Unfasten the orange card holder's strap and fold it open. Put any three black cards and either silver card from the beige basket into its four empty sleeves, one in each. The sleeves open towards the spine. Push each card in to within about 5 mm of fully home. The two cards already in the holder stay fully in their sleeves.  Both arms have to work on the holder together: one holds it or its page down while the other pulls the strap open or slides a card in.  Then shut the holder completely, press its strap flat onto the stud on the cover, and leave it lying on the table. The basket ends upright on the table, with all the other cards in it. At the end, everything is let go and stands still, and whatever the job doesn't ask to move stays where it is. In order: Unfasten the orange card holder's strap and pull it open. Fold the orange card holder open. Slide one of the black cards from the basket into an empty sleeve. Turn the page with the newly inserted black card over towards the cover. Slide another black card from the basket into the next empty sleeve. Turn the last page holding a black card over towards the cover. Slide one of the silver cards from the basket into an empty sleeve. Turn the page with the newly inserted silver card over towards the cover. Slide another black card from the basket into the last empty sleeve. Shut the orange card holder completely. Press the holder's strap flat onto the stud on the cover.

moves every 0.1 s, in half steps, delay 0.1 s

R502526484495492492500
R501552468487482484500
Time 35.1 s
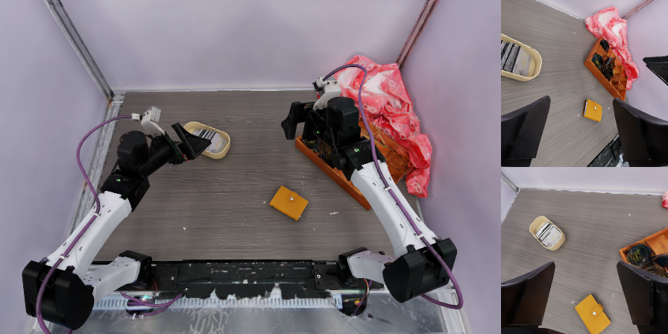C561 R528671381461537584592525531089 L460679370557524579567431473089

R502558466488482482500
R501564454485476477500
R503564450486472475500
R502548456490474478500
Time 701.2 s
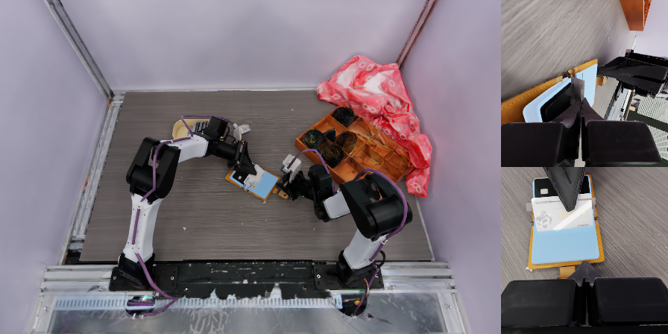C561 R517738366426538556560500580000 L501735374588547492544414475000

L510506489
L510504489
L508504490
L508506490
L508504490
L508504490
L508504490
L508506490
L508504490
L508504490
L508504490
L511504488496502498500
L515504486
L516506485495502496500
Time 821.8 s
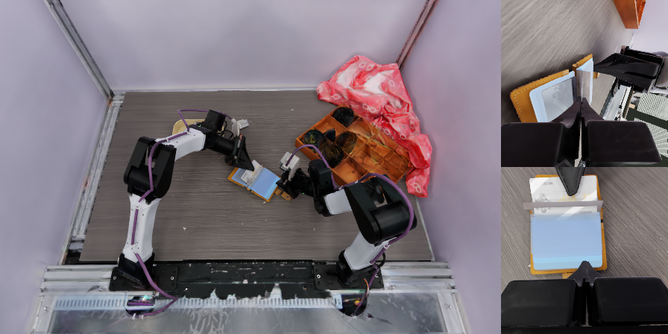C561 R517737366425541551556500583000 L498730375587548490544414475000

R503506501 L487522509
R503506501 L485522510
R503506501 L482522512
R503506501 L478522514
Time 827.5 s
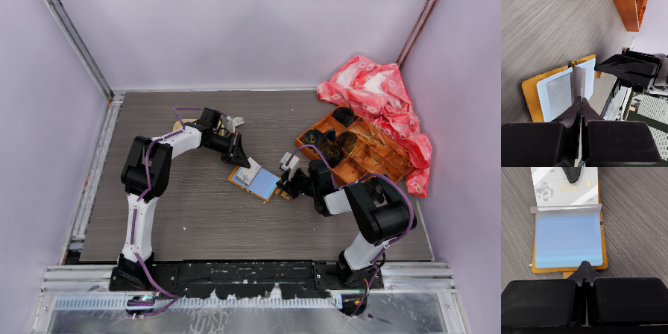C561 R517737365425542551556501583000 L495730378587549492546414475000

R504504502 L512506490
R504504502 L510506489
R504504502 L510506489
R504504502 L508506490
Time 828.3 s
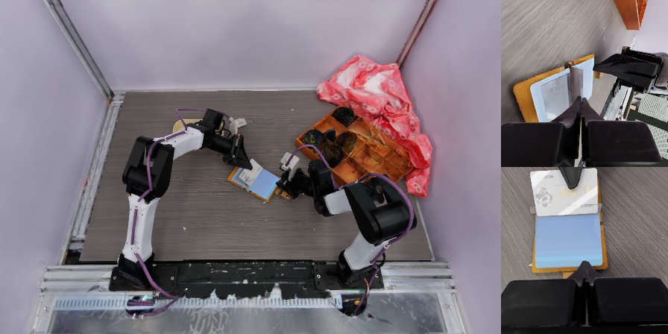C561 R517737365425542551556501583000 L497730376587549491545415475001

R504504502
R504504502
R504504502
R504504502
R504504502
R504504502
R504504502
R504504502
R504504502
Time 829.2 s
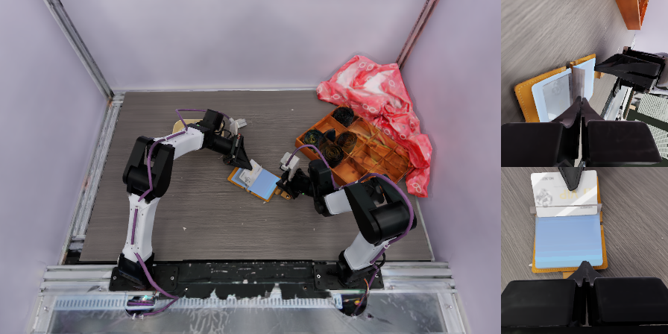C561 R517737365425542551556501583000 L497731376587549491546415475001

R504504502
R504504502 L498500501500502500500
R504504502 L500502500500504500500
R504504502 L500506500
R504504502 L500506500
R504504502 L497506499
R504504502 L499506498
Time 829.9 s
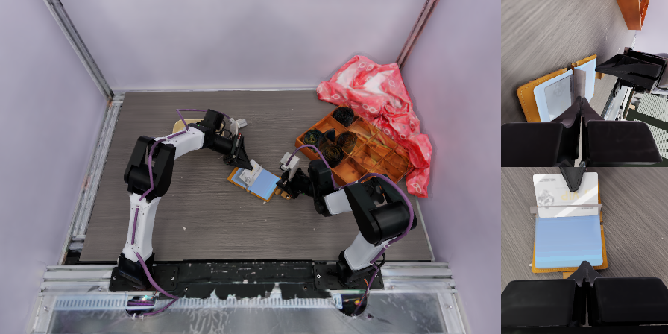C561 R517737365425542551556501583000 L497731377587549490546415475001

R504504502 L498508497
R504504502 L500508496
R504504502 L498508497
R504504502 L500508496
R504504502 L498508497
R504504502 L500508496
R504504502 L498508497
R504504502 L498508497
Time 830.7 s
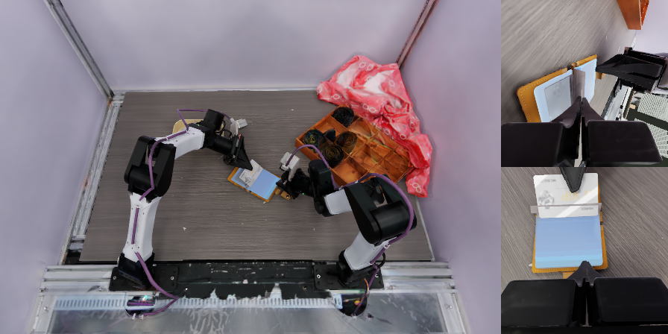C561 R517737365425542551556501583000 L497732376587549490545414475001

R504504502 L499506498
R504504502 L499506498
R504504502 L499504498
R504504502
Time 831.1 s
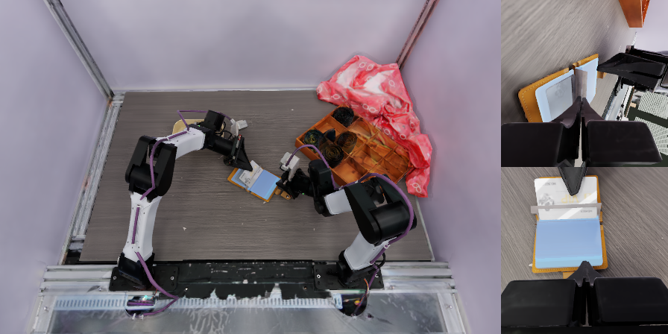C561 R517737365425542551556501583000 L497734376587549489545414474000

R504504502 L500492500
R504504502 L501490502
R504504502 L501488502
R504504502 L501486502
R504504502 L499482503501498497500
R504504502 L499478503
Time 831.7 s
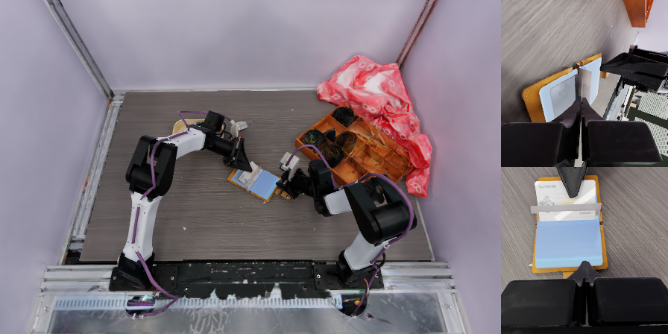C561 R517737365425542551556501583000 L496734376586549489546415475001

R504504502 L501474502
R504504502 L503472501
R504504502 L503470501
R504504502 L503470501
R504504502 L503470501
R504504502 L503470501
R504504502 L504470502
R504504502 L502470503
R504504502 L502470503
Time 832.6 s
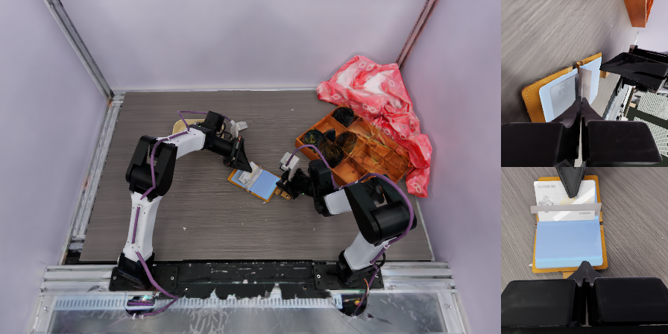C561 R517737365425542551556501583000 L496734376586550489546415476001

R504504502 L501474502
R504504502 L503482501
R504504502 L502494499
R504504502 L501504497
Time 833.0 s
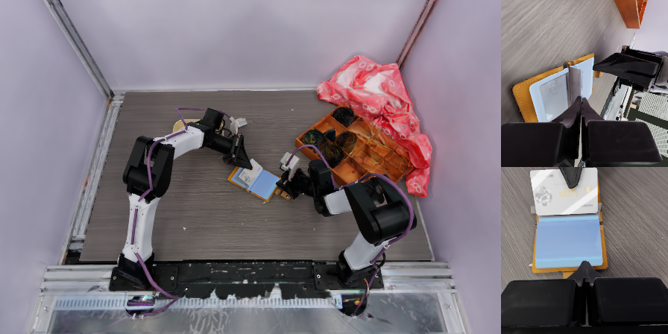C561 R517737365425542551556501583000 L497729376587549490545415474001

R504504502 L499508498
R504504502 L501508497
R504504502 L501508497
R504504502 L501508497
R504504502 L499508498
R504504502 L499506498
R504504502 L501506497
R504504502 L501506497
R504504502 L502506496
R504504502 L504508495
R504504502 L508508495
R504504502 L509508496
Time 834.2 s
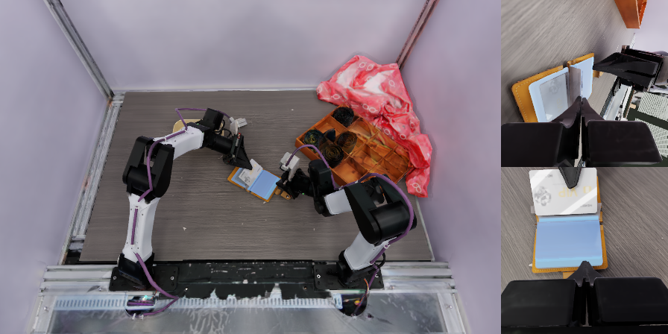C561 R517737365425542551556501583000 L496730376587549490545414475001

R504504502 L509506496
R504504502 L511508495
R504504502 L511506495
R504504502 L511504495
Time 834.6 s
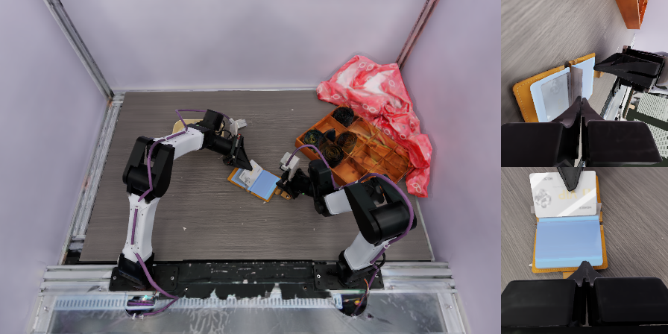C561 R517737365425542551556501583000 L497731376587549490545414476001

R504504502 L511502498
R504504502 L508502497
R504504502 L508502497
R504504502 L508502497
R504504502 L508502497
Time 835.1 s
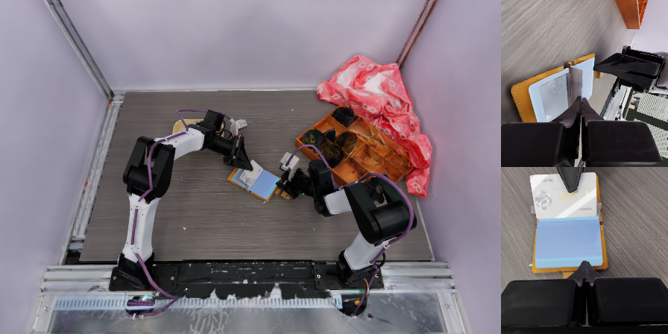C561 R517737365425542551556501583000 L497731375587548490545414475001

R504504502 L504502500
R504504502
R504504502 L499504503
R504504502 L499504503
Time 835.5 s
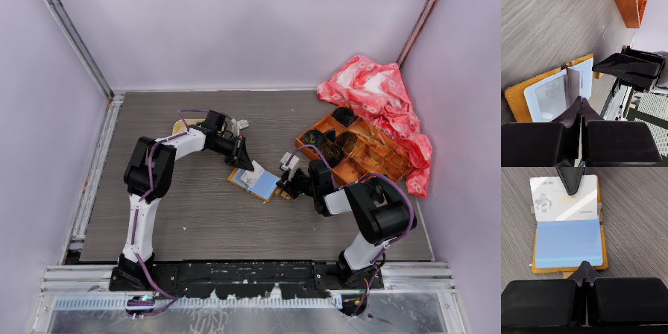C561 R517737365425542551556501583000 L498731375587548490545414474000

R504504502 L499504503
R504504502
R504504502
R504504502
R504504502
R504504502
R504504502
R504504502
R504504502
R504504502
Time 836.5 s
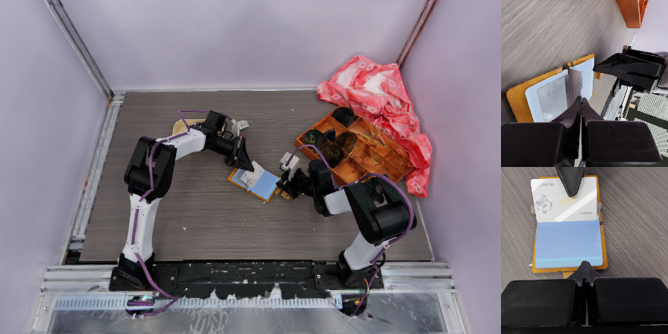C561 R517737365425542551556501583000 L498731375587548490545414475000

R504504502
R504504502 L499502503
R504504502 L499504503500498500500
R504504502 L499508503
R504504502 L498510501
R504504502 L497514499
R504504502 L496516498
R504504502 L495516496
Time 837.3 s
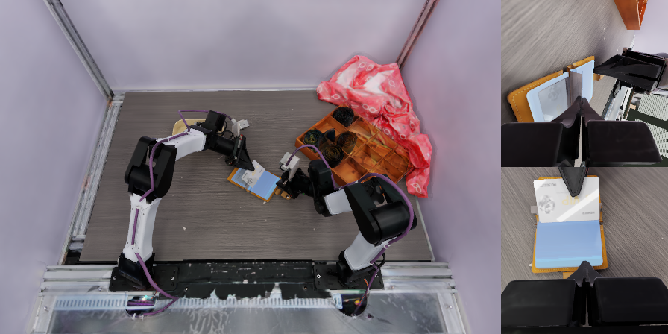C561 R517737365425542551556501583000 L499732376587548491544414474000

R504504502 L495516496
R504504502 L494514494
R504504502 L494512494
R504504502 L494512494
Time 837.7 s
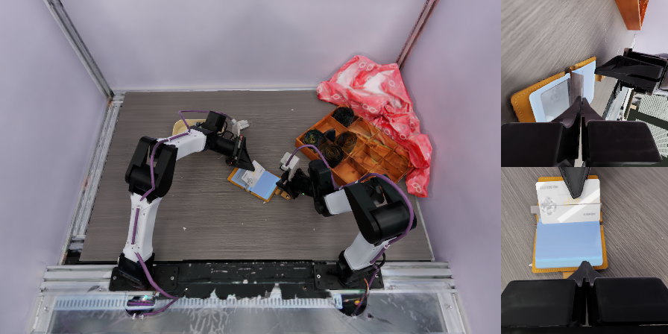C561 R517737365425542551556501583000 L499732376587548491544414474000

R504504502 L494510494
R504504502 L495508496
R504504502 L496506498
R504504502 L498506497
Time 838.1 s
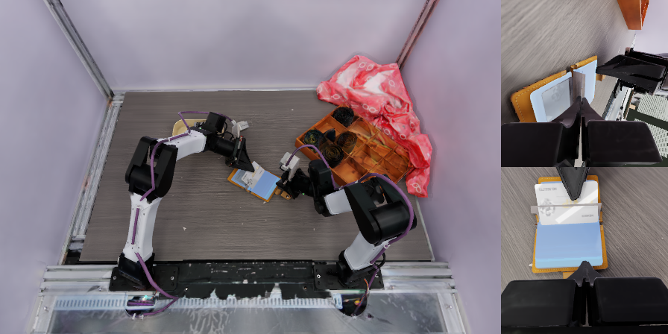C561 R517737365425542551556501583000 L498733375587548490544414475001

R504504502 L498504497
R504504502 L498504497
R504504502 L499504498
R504504502 L498504497
